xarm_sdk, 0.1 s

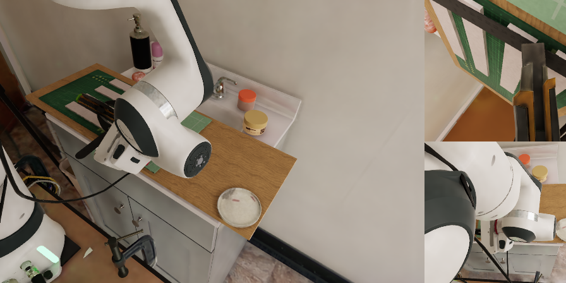R 291 57 100, 23 93 -27, -81 3 -58, 31. Camera -36 -420 533, 63 34 -70, 53 -85 7
arm.set_servo_cartesian([291.3, 57.4, 100.1, -115.4, 50.2, -33.8])
arm.set_gripper_position(323)

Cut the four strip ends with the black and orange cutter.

arm.set_servo_cartesian([288.5, 65.1, 100.1, -116.0, 50.2, -34.3])
arm.set_gripper_position(128)
